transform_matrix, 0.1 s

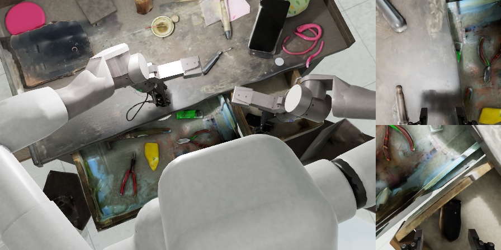R 210 -243 21, 15 19 -97, 78 -62 0, 60. L 369 -11 62, -5 -27 -96, -99 15 1, 37. Camera 65 40 1050, 20 -8 -98, -37 -93 0
right matrix: 0.604 0.782 0.154 0.210 0.758 -0.623 0.192 -0.243 0.246 0.001 -0.969 0.021; gripper: 0.060
left matrix: -0.146 -0.988 -0.050 0.369 -0.949 0.154 -0.274 -0.011 0.278 0.007 -0.961 0.062; gripper: 0.037

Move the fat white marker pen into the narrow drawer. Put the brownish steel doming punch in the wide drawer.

right matrix: 0.434 0.894 0.112 0.201 0.858 -0.448 0.252 -0.180 0.275 -0.014 -0.961 0.026; gripper: 0.061
left matrix: -0.087 -0.996 -0.025 0.426 -0.940 0.090 -0.328 -0.005 0.329 -0.005 -0.944 0.083; gripper: 0.040
